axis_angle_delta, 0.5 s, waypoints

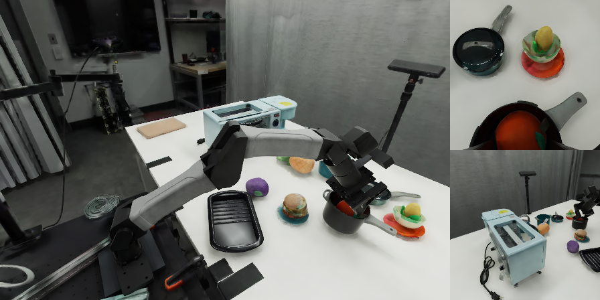R 583 -226 87, 59 -23 -77, -36 -93 1, 74. Camera 15 -458 564, 46 74 -49, 84 -54 -3

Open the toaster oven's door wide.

position: -0.7 7.0 7.1; rotation: 0.39 -0.84 0.37 5.8
